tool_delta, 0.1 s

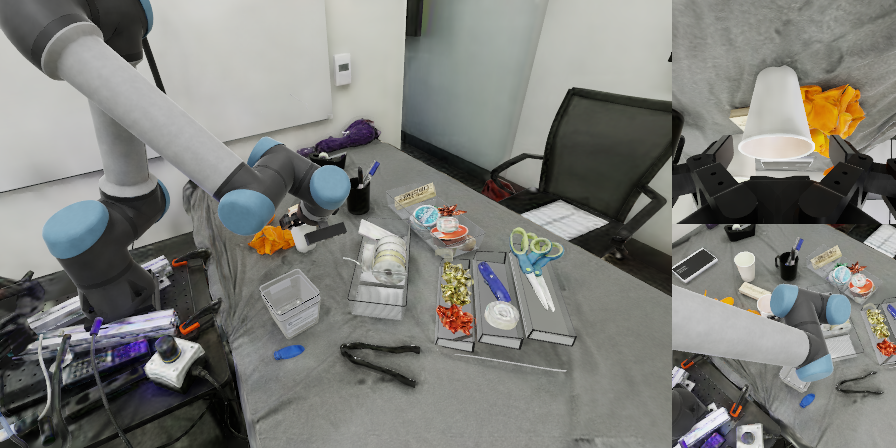R -115 492 732, -30 70 65, -91 -1 -42, 85. Camera 616, -4 57 82, 100 7 0

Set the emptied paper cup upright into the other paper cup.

R526493501498489497501
